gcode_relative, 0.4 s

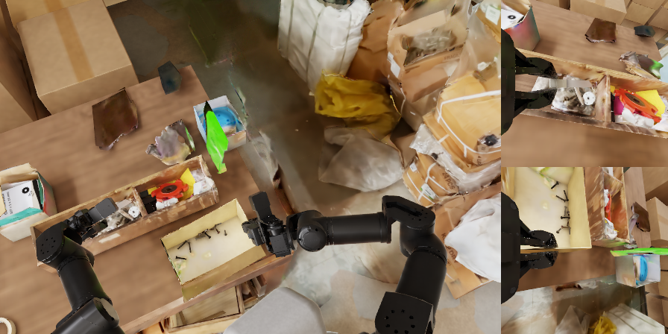R 483 -121 899, 58 12 -81, 6 -99 -10, 4. L 700 316 895, 46 -20 -87, -88 -22 -41, 21. Camera 71 53 2140, 43 -19 -88, -41 -91 0

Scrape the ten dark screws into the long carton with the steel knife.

T1 G91 G1 X-1.9 Y-1.3 Z-7.8 A-0.9 B-1.0 C0.1 S0.0
T2 G91 G1 X1.0 Y0.2 Z-4.0 A0.0 B0.0 C0.0 S0.0
